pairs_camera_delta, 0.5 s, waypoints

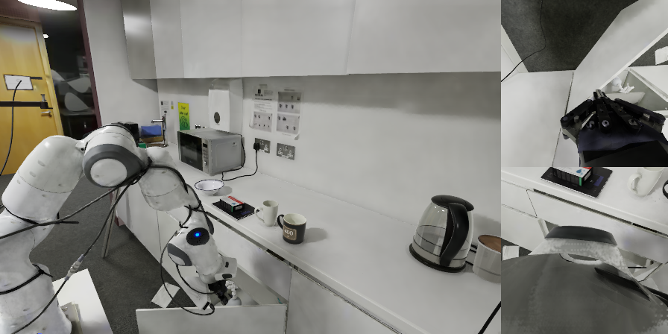R -97 501 912, 18 86 48, -68 -24 69, 1. Camera 578, 2 -95 -30

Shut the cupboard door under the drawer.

position x=-21 y=+73 z=+5 rotation rx=-3.4 ry=-2.5 rz=+2.3 grip=+1
